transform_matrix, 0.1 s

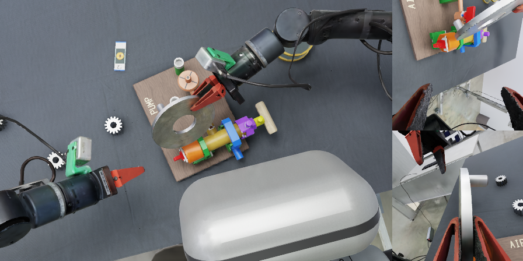R 357 23 220, -35 91 -22, 86 22 -46, 8. L 252 179 238, 14 -75 -65, -1 -65 76, 62. Camera 166 75 1037, 17 -5 -98, -26 -96 0
right matrix: 0.373 0.859 -0.349 0.357 0.353 0.217 0.910 0.023 0.858 -0.463 -0.222 0.220; gripper: 0.008
left matrix: 0.990 -0.008 0.139 0.252 0.100 -0.653 -0.751 0.179 0.097 0.757 -0.646 0.238; gripper: 0.062

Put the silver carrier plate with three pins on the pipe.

right matrix: 0.734 0.636 -0.238 0.388 0.249 0.074 0.966 0.011 0.632 -0.768 -0.104 0.203; gripper: 0.000
left matrix: 0.990 -0.008 0.139 0.252 0.101 -0.653 -0.751 0.180 0.097 0.757 -0.646 0.238; gripper: 0.063
